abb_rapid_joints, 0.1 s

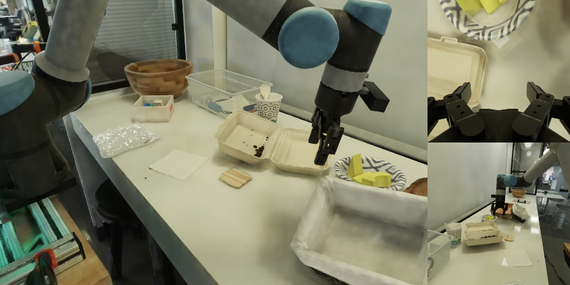R joints -235 -57 90 -114 -85 -5, 486 -416 103, -2 17 -98, -77 -64 -10, 77. Camera -61 -685 417, 59 67 -45, 74 -68 -3
MoveAbsJ [-234.6,-56.8,90.1,-114.4,-85.0,-5.2], vmax, fine, tool0;
g_MoveTo 76.6;

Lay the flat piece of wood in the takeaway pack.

MoveAbsJ [-234.6,-57.0,90.4,-114.5,-85.1,-4.9], vmax, fine, tool0;
g_MoveTo 76.9;
